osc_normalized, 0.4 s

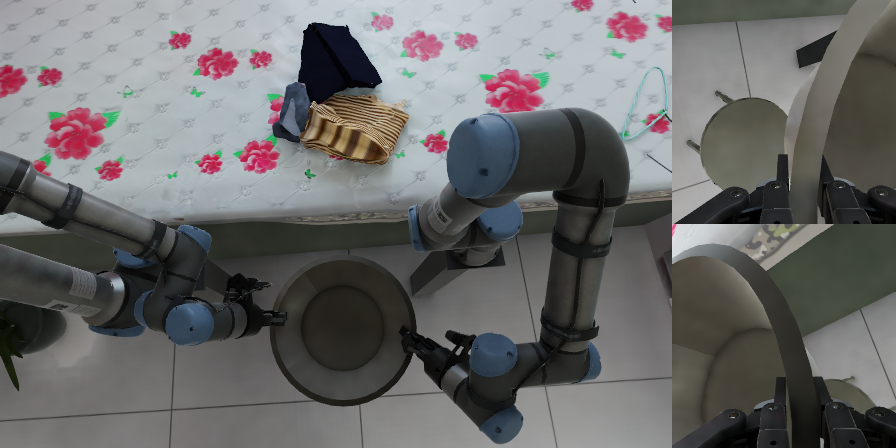R -241 -191 79, 61 38 -70, -19 -78 -59, 20. L -175 124 78, 11 -44 -89, -19 -89 41, 19. Camera -288 -22 1106, 32 -1 -95, -8 -100 -1

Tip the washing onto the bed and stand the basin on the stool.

[-0.032, 0.009, -0.125, -0.001, 0.006, 0.036, 0.99, -0.072, 0.019, -0.124, 0.002, 0.002, 0.040, 1.00]
